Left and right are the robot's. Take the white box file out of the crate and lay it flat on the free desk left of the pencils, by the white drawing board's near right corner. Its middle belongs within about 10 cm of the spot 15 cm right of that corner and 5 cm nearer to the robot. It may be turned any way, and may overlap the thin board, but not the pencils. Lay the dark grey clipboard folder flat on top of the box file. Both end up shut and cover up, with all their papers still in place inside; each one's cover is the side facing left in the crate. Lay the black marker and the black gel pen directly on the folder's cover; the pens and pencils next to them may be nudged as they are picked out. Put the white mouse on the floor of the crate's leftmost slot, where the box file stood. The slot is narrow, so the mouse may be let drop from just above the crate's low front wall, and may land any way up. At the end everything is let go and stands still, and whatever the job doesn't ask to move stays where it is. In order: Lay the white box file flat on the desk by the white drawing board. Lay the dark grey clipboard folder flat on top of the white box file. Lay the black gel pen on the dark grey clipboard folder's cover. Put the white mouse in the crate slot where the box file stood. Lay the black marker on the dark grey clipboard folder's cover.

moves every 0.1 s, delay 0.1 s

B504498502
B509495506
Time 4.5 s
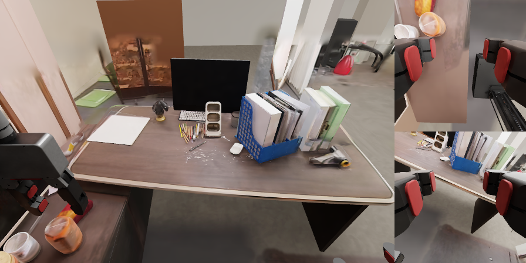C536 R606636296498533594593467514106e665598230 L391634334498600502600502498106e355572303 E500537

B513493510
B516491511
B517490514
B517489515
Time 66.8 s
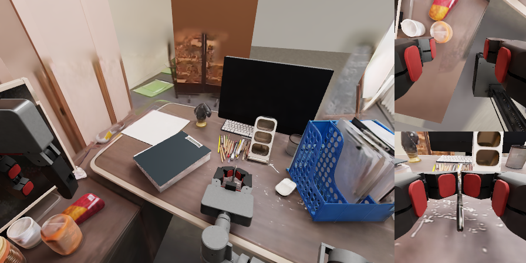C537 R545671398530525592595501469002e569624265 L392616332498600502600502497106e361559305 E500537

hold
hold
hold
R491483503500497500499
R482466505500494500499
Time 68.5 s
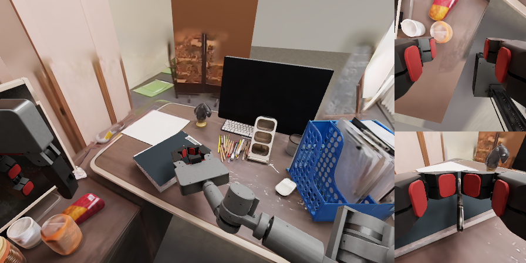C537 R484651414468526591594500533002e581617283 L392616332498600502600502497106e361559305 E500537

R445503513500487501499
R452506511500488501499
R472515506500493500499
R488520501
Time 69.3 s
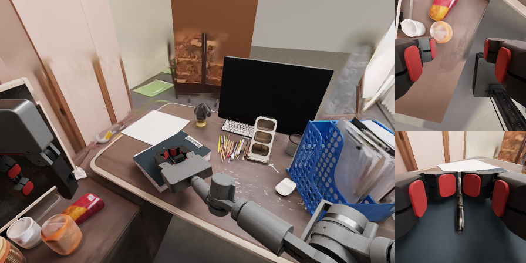C537 R462659420452526584587501550002e564608284 L392616331498600502600502497106e361559305 E500537

hold
hold
hold
R500498500500500500514
R500495500500500500511
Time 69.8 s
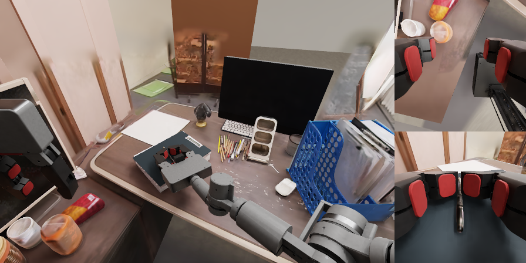C537 R462659421452526584587500550002e564607284 L392616331498600502600502497106e361559305 E500537

R500496500500500500523
R501499500500500500516
R502490498500500500514
R503483496500500500517
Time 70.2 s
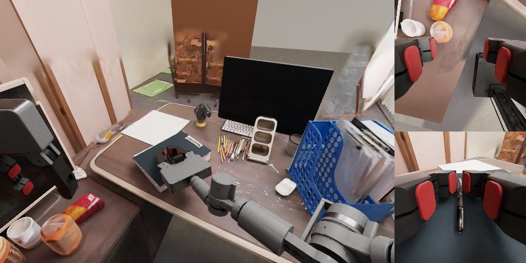C537 R461658420451526583586501550029e566608285 L392616331498600502600502497106e361559305 E500537

R513478494499502500513
R523474493498504500517
R543488498497509500510
R560501503496514499517
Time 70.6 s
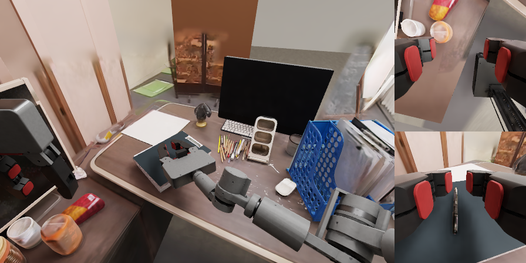C537 R468648417455526585589502546050e578611288 L392616332498600502600502497106e361559305 E500537

R568506505496516499508
R570509506496516499514
R570508507496516499512
R570509506495516499516
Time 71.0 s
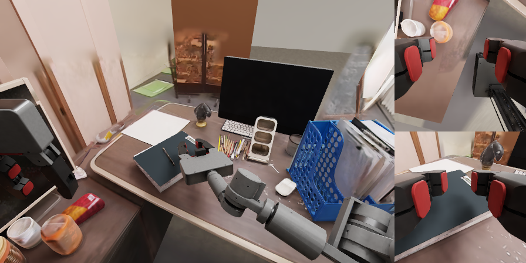C537 R496650420475532591597502525068e585616286 L392616332498600502600502497106e361559305 E500537

R568510506496516499515e503509490
R568512506496516499525e501509490
R564516505496514499511
R563519505496514499513
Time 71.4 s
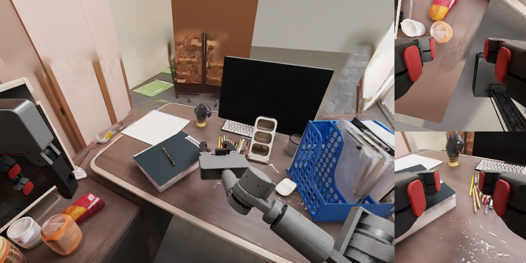C537 R524654422497538593600502502096e586619283 L392616332498600502600502497106e361559305 E500537

R561525505496514499509
R558528505497514499513
R532516502498508500500
R509503500
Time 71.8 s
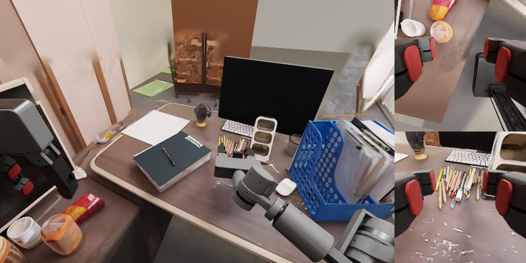C537 R549664424515542589599501483106e587620282 L392616332498600502600502497106e361559305 E500537

R498499500
hold
hold
hold
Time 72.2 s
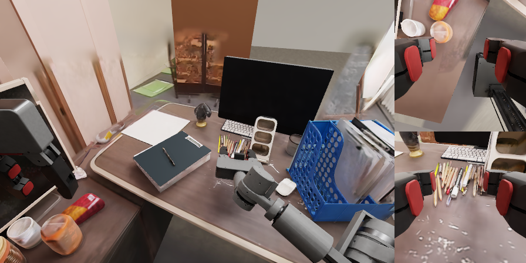C537 R550666423516543589598501482106e586620282 L392616332498600502600502497106e361559305 E500537

hold
R499503505500499499471
R499507509500499499471
R499508511501500500508
R499508511
R498505507
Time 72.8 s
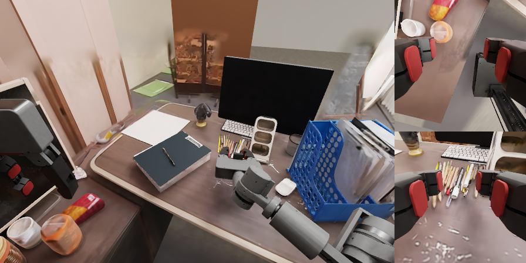C537 R550669427516543589598500483074e585618283 L392616332498600502600502497106e361559305 E500537

R498505508500500500484
R498507510500500500469
R498507511500499500505
R498507511500499500509
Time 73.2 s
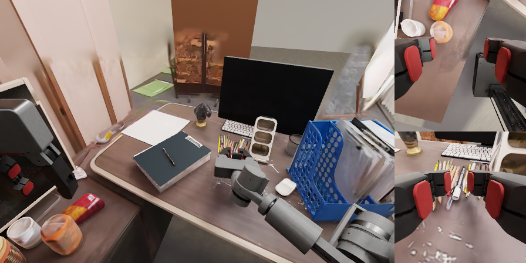C537 R549672431516543589599500483050e582616285 L392616332498600502600502497106e361559305 E500537

R499505507
R498506506500500500496
R499510506500500500488
R499507505
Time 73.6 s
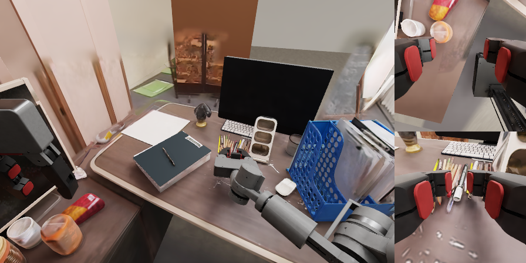C537 R549675434515543589599500483031e580614287 L392616332498600502600502497106e361559305 E500537

R498508503501500500512e495492505
R499510501501500500493
R500505502500500500485
R500502503
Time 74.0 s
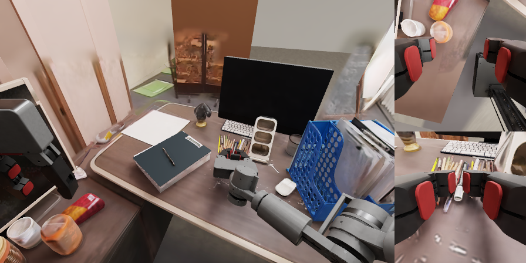C537 R549678436516541590599500483017e577610289 L392616332498600502600502497106e361559305 E500537

R500500504
R500501503500500500484
R500500502500500500481
hold
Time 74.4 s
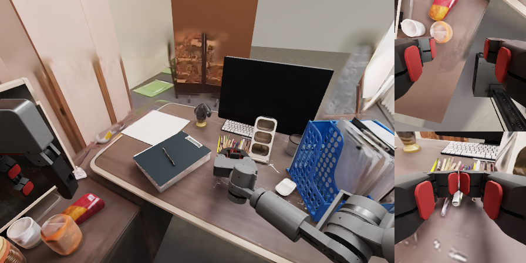C537 R549678438516541590599499483003e576609290 L392616332498600502600502497106e361559305 E500537

R500494499
R499488498
R499486497
R501487497
